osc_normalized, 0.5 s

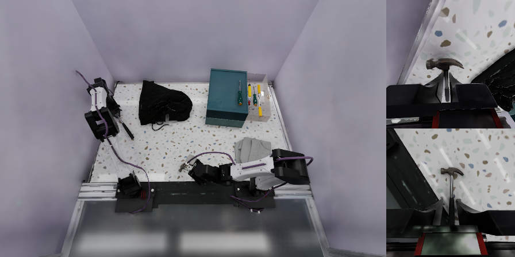R 77 0 31, 37 62 -70, 85 -52 -2, 37. L 449 480 41, 13 8 -99, 61 -79 1, 12. Camera -173 12 964, 49 0 -87, -1 -100 0

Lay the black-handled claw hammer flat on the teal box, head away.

[-0.002, -0.003, -0.006, 0.000, 0.000, 0.000, 0.16, 0.000, 0.001, 0.118, -0.001, 0.003, 0.000, 1.00]
